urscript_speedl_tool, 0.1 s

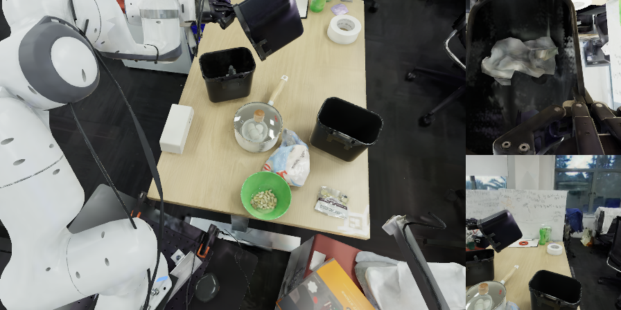R 21 578 790, 92 24 30, -28 -12 95, 4. Camera 885, -1 90 44, 100 1 0

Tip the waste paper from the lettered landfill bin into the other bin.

speedl(in_tool([0.000, 0.000, 0.000, 0.00, 0.00, 0.00]), a=5)
rq_move(255)
